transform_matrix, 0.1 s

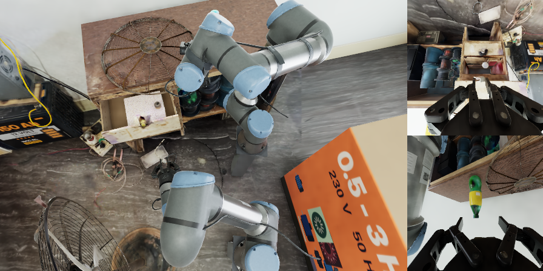R 263 -432 851, -7 -86 -50, 100 -8 0, 88. L 435 -115 396, 30 -83 -47, 94 35 -1, 27. Camera 213 202 1499, 3 -39 -92, -100 -9 0
right matrix: 0.035 0.997 -0.070 0.263 0.497 -0.078 -0.864 -0.432 -0.867 -0.004 -0.498 0.851; gripper: 0.088
left matrix: -0.169 0.938 0.303 0.435 0.443 0.347 -0.827 -0.115 -0.881 -0.005 -0.474 0.396; gripper: 0.027

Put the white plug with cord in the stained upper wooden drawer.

right gripper: 0.087
left matrix: -0.201 0.939 0.277 0.443 0.554 0.343 -0.759 -0.111 -0.808 0.001 -0.589 0.471; gripper: 0.000
